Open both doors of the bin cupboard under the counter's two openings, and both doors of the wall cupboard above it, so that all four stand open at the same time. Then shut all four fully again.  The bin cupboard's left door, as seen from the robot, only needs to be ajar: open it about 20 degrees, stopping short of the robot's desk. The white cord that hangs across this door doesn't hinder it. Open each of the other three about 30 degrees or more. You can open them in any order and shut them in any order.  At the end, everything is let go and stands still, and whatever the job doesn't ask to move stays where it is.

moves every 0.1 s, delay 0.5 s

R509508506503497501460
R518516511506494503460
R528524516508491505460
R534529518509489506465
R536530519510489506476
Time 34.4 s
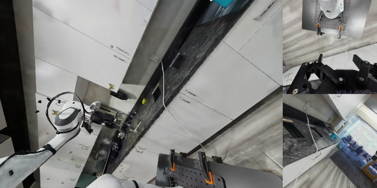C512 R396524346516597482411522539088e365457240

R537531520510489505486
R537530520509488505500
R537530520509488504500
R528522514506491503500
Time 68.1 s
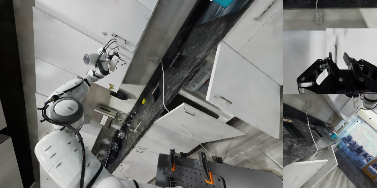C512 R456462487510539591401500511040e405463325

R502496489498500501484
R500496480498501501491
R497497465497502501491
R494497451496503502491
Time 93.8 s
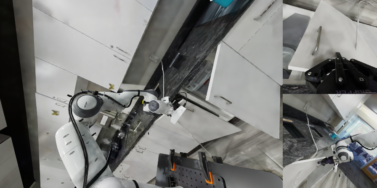C512 R435628405490586550402500481000e411474335

R508505512500502501500
R507505509499502501500
R506504505499503501500
R506504502498503501500
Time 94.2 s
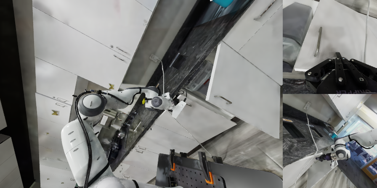C512 R440627417489581557402501481000e412478338

R506504498497503501500
R505502501498503501500
R505500503498503501500
R505499506498503501500
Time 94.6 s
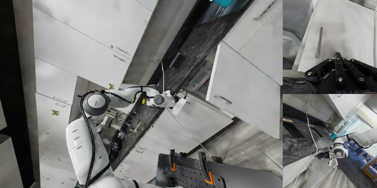C512 R441627425488578561402501480000e413481340

R505499509499502501500
R505498510
R505498510
R505498510
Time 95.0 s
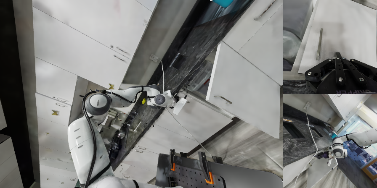C512 R442628426488578561402501480000e413483341

R504497510
R504497510
R504497510
R504497510
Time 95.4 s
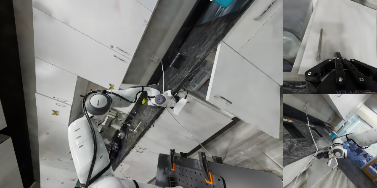C512 R442629426488578561402501480000e413483341

R504497510
R504497510
R504497510
R504497510
R504497510
R504497510
R504497510
R507481496499503501500
R510466483499503501500
R520451466499503501500
R528437450499503501500
R522446451498503502500
R519455445497503503500
R515466443496503503500
R516472441496502503500
R512477447496502503500
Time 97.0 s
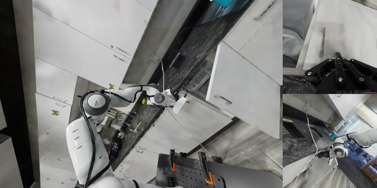C512 R445624425489578562402502480000e413480339

R515478447496503503500
R517478446496503503500
R521478444496503503500
R516480450496503504500
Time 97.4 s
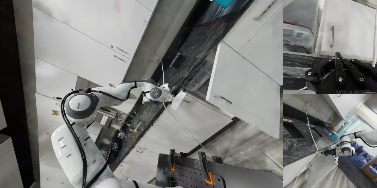C512 R454612418490577563402503481000e414471330

R517482449496503504500
R518484448496503504500
R522485446496503503500
R516487452497504503500
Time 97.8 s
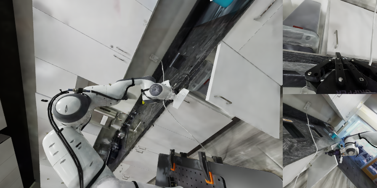C512 R462606409491577563402503481000e415466324

R518488452497504504500
R518490451497503504500
R522491448496503504500
R517492454496503504500
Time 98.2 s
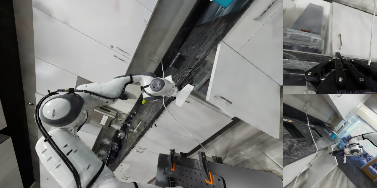C512 R471602400491578562402503481000e417463319

R519494455497504504500
R520496456497504504500
R525498455497504503500
R521499460497504503500
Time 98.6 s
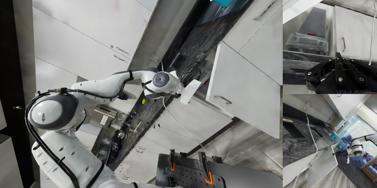C512 R480600392491578562402503482000e419462316

R523505460496503503500
R524511461496503504500
R528515459496503504500
R524515463496503504500
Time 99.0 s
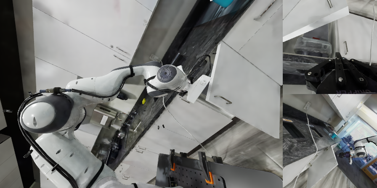C512 R489599383492578562402503483000e422462313

R524520464496502503500
R525525466496502503500
R527529465496502502500
R522527469496501502500
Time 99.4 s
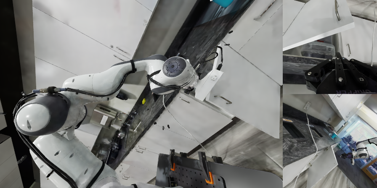C512 R498598375493578562401503484000e425463311

R517534474497501502500
R513540480497501502500
R512546484497501502500
R509538488498502502500
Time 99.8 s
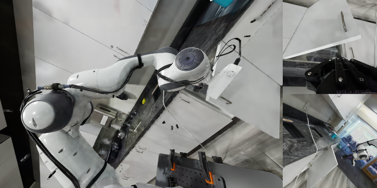C512 R507603368493579561401502486000e431467312

R501537498499503502500
R494536507499503502500
R490531509499503501500
R489524508498503501500
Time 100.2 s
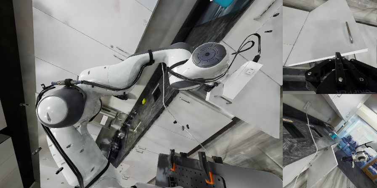C512 R513612364492580560401501485000e437474314

R490517505497503500500e502504501
R490509502497504499500e499498500
R490504502498504499500
R483501510499504500500
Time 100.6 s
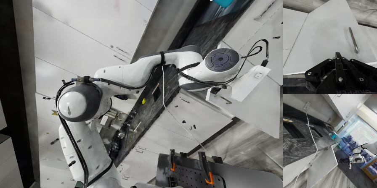C512 R513623367491580560401500485000e442482318

R477500516499503500500
R480500511498503500500
R477500515498502500500
R476500519498503500500
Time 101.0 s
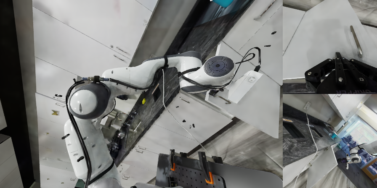C512 R510628373490579560401500484000e443485321

R475500524498503500500
R478500518497503500500
R480500521497502500500
R482501523497503500500
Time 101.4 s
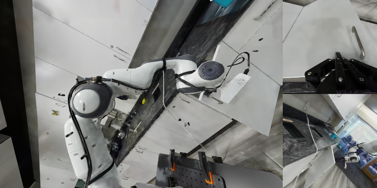C512 R505628380490578562401500484000e442486322

R484501527498503500500
R487503520497504501500
R489504523497504501500
R491504526497505501500
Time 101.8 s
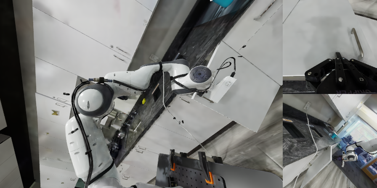C512 R499628391489577563401500483000e439486325

R492505530497505501500
R494505524497505502500
R496505524497505502500
R499505521496505501500
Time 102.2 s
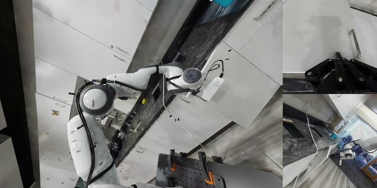C512 R494627402488575565402501481000e437487328

R501506517496505501500
R501506514496505501500
R502506509496505501500
R503506505495505501500
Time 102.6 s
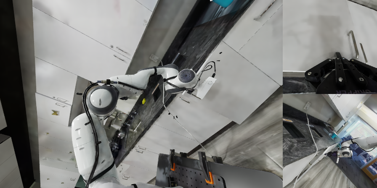C512 R490627413487574566402501480000e435490332

R504506502495505500500
R504505499495504500500
R503504501495504501500
R503503504496504501500
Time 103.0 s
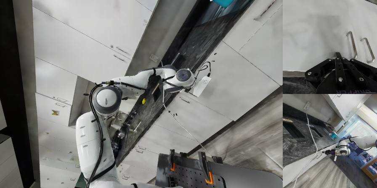C512 R489627422487573567402501480000e434493335

R503502507496504501500
R502502508496503500500
R502501508496503500500
R502501508496503500500
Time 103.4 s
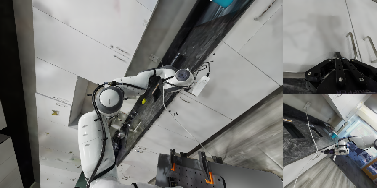C512 R489628425487573567402501481000e434495336

R502500508497503500500
R501500508497503500500
R501500508497503500500
R501500508497503500500
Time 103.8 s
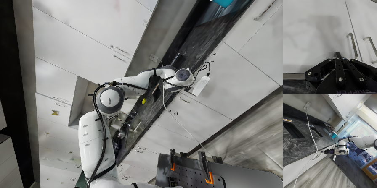C512 R490628425487573567402500481000e434495336

R501500508497503500500
R501500508497503500500
R501500508497503500500
R501500508497503500500
R501500508497503500500
R501500508497503500500
R501500508497503500500
R501490494497503500514
R500481480497503500500
R499463466497503501521
R499447453497503501511
R497433444497503501538
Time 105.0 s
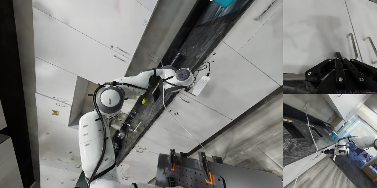C512 R490628425487574567402500481000e434495336

R492446448497502502529
R487445446496502503528
R484442448496502503540
R484436449495502504540
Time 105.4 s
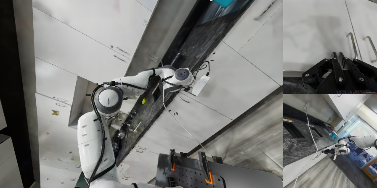C512 R491625424488574567402501481019e434493335

R484449457495502504535
R484467464496502504525
R484486469496503504515
R485499472495503504506
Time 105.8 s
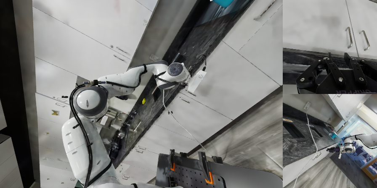C512 R493609416490573568402503482048e430480328

R488502475495502504500
R490501477495502503500
R492499480496502503500
R493498484497502502500
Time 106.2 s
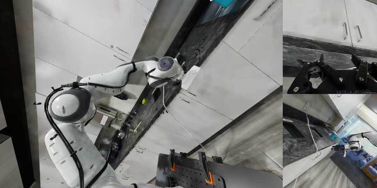C512 R493594411490573568402504482085e426470321

R494499490
R496501495
R499502499
R501503501
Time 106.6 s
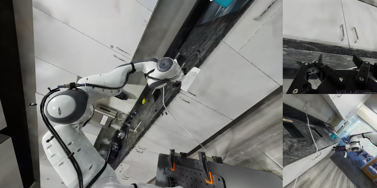C512 R491595408489574566402501482088e425468320

R502503502
R502503502
R503503502
R503502502
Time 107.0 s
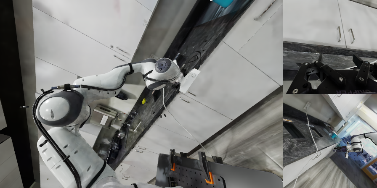C512 R489594404489575565401499484088e423466318

R503502501
R503502501
R503502501
R502502502
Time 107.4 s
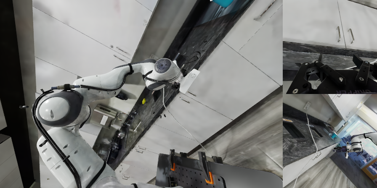C512 R488594404488575565401499483088e423465317

R502502502
R502502502
R502501502
R501501502
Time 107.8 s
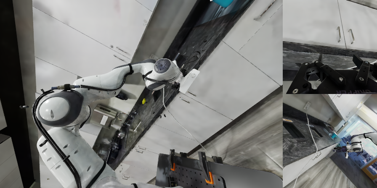C512 R489594404489575565401500484088e423465318

hold
hold
hold
hold
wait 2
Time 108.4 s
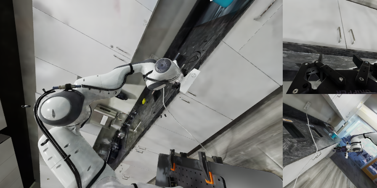C512 R489594405489575565401500484088e423466318

hold
hold
hold
hold
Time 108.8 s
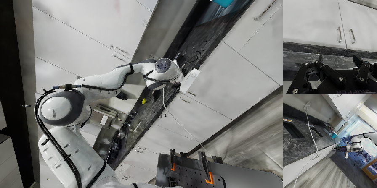C512 R489595405489575565401500484088e424466318

hold
hold
hold
hold
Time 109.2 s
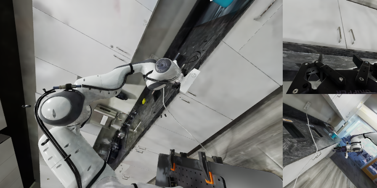C512 R489595405489575565401500484088e424466318

done
